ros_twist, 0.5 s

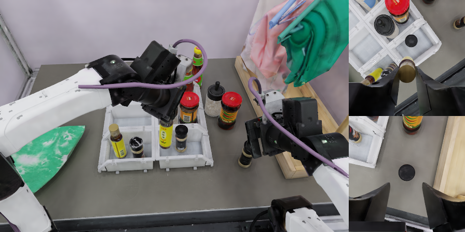R 207 -272 156, 71 18 -68, 28 -96 3, 64. L 263 -20 235, 52 -39 -76, -62 -79 -1, 28. Camera -197 -7 765, 64 -4 -76, -6 -100 0

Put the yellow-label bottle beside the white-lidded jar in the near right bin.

right_twist: {linear: {x: -0.001, y: -0.013, z: -0.010}, angular: {x: 0.00, y: 0.02, z: -0.04}}
right_gripper: {position: 0.065}
left_twist: {linear: {x: -0.011, y: -0.008, z: -0.009}, angular: {x: 0.00, y: 0.00, z: -0.02}}
left_gripper: {position: 0.000}
